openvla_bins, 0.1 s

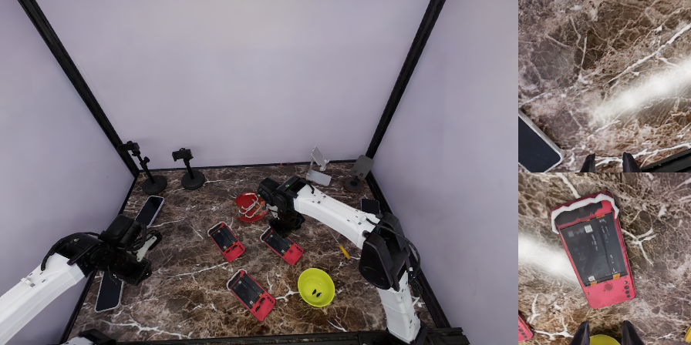R 89 205 780, 5 63 78, 85 -43 30, 25. L -343 301 685, 10 56 82, 91 27 -30, 24. Camera 826, -3 -68 -73

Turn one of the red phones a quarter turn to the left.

127 132 135 126 125 124 67 128 128 128 128 128 128 66
